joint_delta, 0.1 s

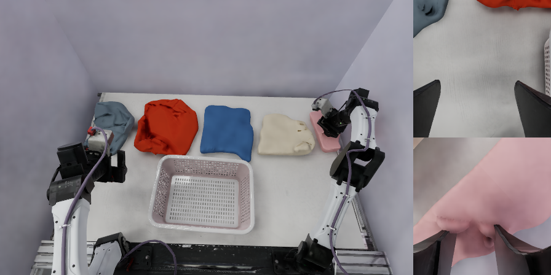R joints -22 146 138 -66 -18 -77, 517 -499 59, 37 18 -91, 79 -57 21, 43. L joints 18 52 51 -45 17 16, 249 342 193, 73 -8 -68, -10 -99 0, 88. Camera -89 23 926, 54 1 -84, 3 -100 1

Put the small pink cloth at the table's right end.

R493511502507501509457 L500500500500500500501
